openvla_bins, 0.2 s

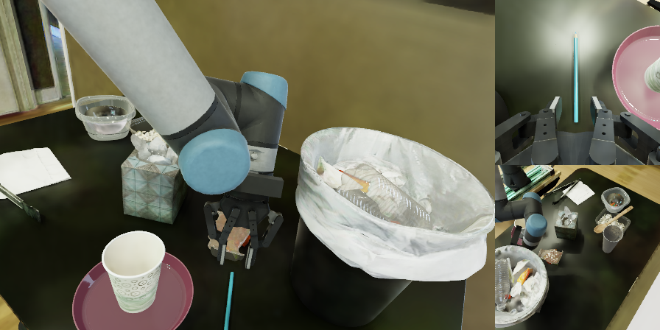R -19 155 539, -16 97 15, -99 -16 -3, 36. Camera 507, 15 -82 -54

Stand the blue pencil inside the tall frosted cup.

126 142 138 139 129 129 109
